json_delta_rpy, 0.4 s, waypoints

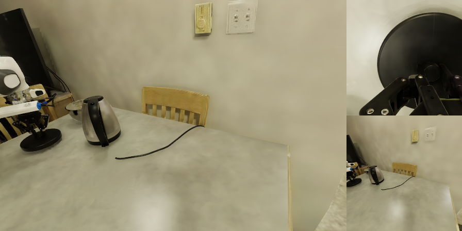R 536 426 50, 0 0 -100, -79 62 0, 26. Camera 286 -467 444, 75 47 -46, 50 -86 -7

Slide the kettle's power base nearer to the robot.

{"arm": {"position": {"x": -3.4, "y": -93.7, "z": 2.6}, "rotation": {"roll": 0.2, "pitch": 0.0, "yaw": 0.0}, "grip": 0.00}}
